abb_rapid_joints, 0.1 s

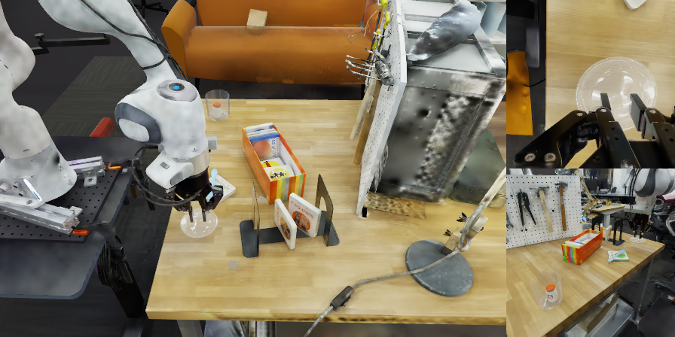R joints 0 14 -14 -145 7 159 62, 442 -123 86, 0 0 -100, 100 10 0, 26. Camera 595 -657 724, -2 74 -67, 100 3 0
MoveAbsJ [0.1,13.9,-14.1,-145.4,7.5,158.7,62.1], vmax, fine, tool0;
g_MoveTo 25.9;

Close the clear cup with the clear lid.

MoveAbsJ [0.7,13.2,-13.9,-145.8,7.1,158.6,62.4], vmax, fine, tool0;
g_MoveTo 0.0;
